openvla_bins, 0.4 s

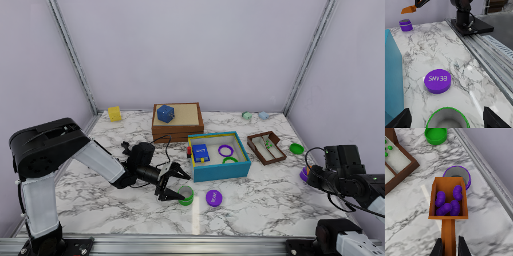R 432 177 638, 24 19 95, 88 36 -30, 14. L -29 208 648, 93 36 1, -24 66 -71, 77. Camera 658, 1 -76 -64

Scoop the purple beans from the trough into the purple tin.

128 134 134 115 128 128 0 128 128 128 128 128 128 208
